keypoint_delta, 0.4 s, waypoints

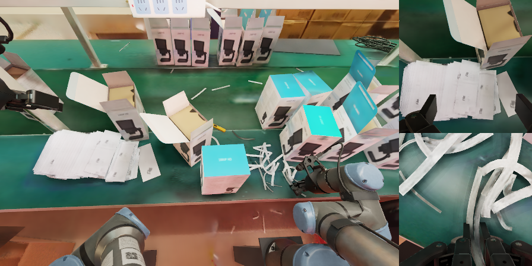R 424 740 206, -11 98 18, 87 0 50, 13. L -384 336 283, -3 88 48, 100 2 4, 88. Camera 755, 2 84 54, 100 -2 0

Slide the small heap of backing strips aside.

R484501497524499517507499494 L500500500504500500495500500
